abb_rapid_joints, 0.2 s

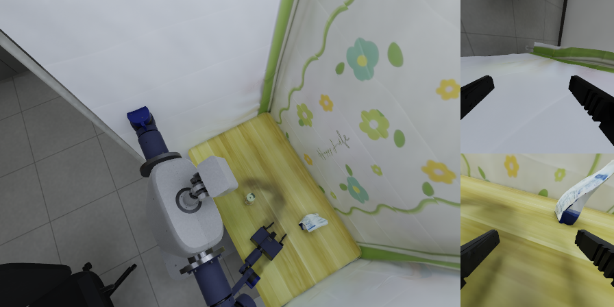R joints -103 72 82 -124 -5 7 4, 367 -256 44, 92 25 -31, 31 -94 16, 82. L joints -25 7 -81 -144 -125 115 -158, 181 497 448, 57 -4 -82, 82 1 57, 82. Camera 117 -168 1429, 15 29 -95, 89 -46 0
T_ROB_R: MoveAbsJ [-103.3,71.5,81.7,-123.6,-5.5,7.0,4.1], vmax, fine, tool0;
T_ROB_R: g_MoveTo 82.0;
T_ROB_L: MoveAbsJ [-24.5,7.1,-80.9,-143.9,-125.1,115.3,-157.8], vmax, fine, tool0;
T_ROB_L: g_MoveTo 82.0;

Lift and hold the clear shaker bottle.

T_ROB_R: MoveAbsJ [-105.4,73.4,70.3,-118.2,-9.3,-4.6,2.7], vmax, fine, tool0;
